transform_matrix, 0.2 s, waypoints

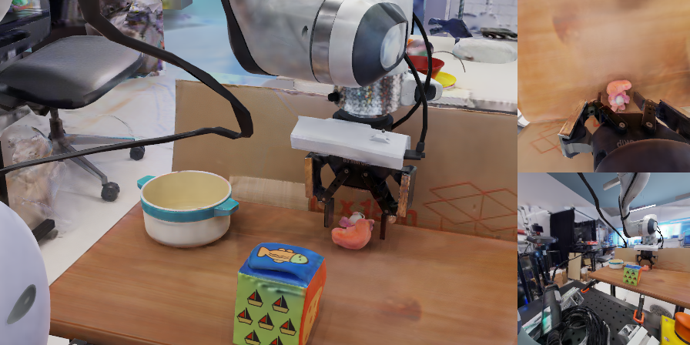R 681 -80 18, 0 0 -100, 6 100 0, 74. Camera -117 -242 467, 85 32 -42, 35 -94 0
matrix: -0.998 0.065 0.001 0.681 0.065 0.998 0.003 -0.080 -0.001 0.003 -1.000 0.018; gripper: 0.074

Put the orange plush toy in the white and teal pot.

matrix: -0.997 0.072 0.002 0.681 0.072 0.997 0.003 -0.080 -0.001 0.004 -1.000 0.019; gripper: 0.033
